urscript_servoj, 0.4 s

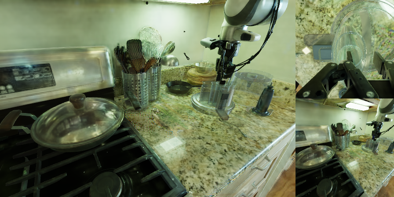R joints -6 14 0 -119 3 133 115, 576 -58 140, 0 3 -100, 84 -55 -2, 40. Camera 199 506 366, 78 -42 -45, -48 -88 -1
servoj([-0.1116, 0.2455, 0.0010, -2.0851, 0.0449, 2.3262, 2.0016])
rq_move(137)

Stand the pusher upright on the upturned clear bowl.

servoj([-0.1164, 0.2638, 0.0049, -2.0809, 0.0622, 2.3539, 1.9694])
